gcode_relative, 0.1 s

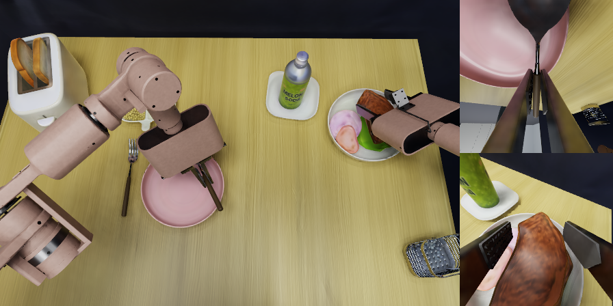R 667 -312 86, 69 32 -64, 48 -87 9, 71. L 468 87 79, -28 -25 -93, 50 -86 8, 9. Camera 261 -3 802, 35 5 -94, 4 -100 -4

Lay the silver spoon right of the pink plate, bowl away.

T1 G91 G1 X0.0 Y0.0 Z0.0 A0.0 B0.0 C0.0 S63.4
T2 G91 G1 X1.2 Y-9.3 Z0.2 A-1.2 B-1.4 C-3.4 S0.0
